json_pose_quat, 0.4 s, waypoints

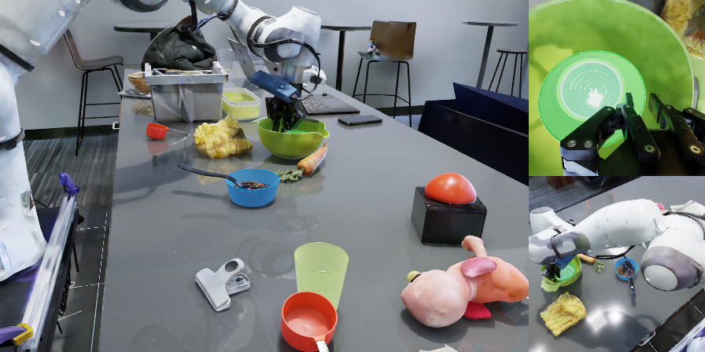R 642 331 51, -13 20 -97, -49 84 24, 24. Camera 265 -880 435, 25 89 -38, 96 -26 1
{"arm": {"position": [0.642, 0.331, 0.051], "rotation": [0.034, 0.261, -0.958, -0.115], "gripper": 0.024}}

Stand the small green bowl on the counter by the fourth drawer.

{"arm": {"position": [0.641, 0.330, 0.050], "rotation": [0.034, 0.249, -0.962, -0.107], "gripper": 0.025}}
